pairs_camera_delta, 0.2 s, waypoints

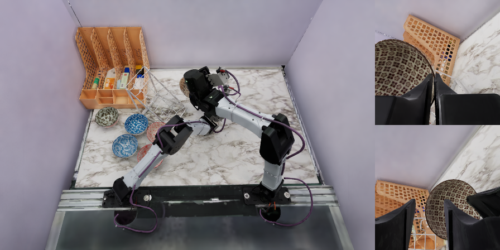R 40 -214 905, 17 -70 70, 56 65 52, 43. L 45 -179 1021, -38 -86 32, 34 19 92, 5. Camera 941, 0 -50 -87

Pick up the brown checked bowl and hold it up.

R: grip=-2 | L: position x=+2 y=-2 z=-4 rotation rx=+0.2 ry=-0.1 rz=+0.7 grip=-5
